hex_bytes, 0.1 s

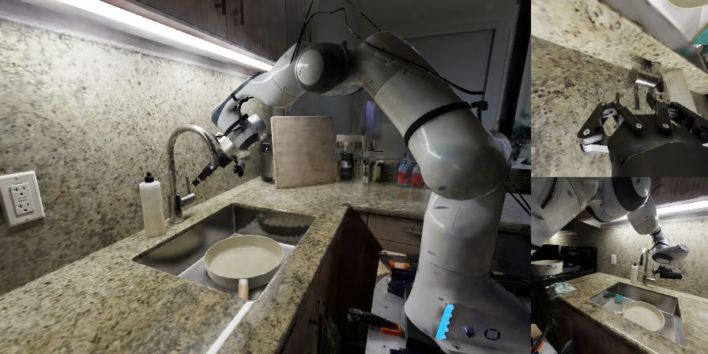R -274 253 990, -74 67 0, 1 2 -100, 64. Camera 384, 0 23 97, 100 1 0

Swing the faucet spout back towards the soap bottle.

87B86C6FE83A821830498
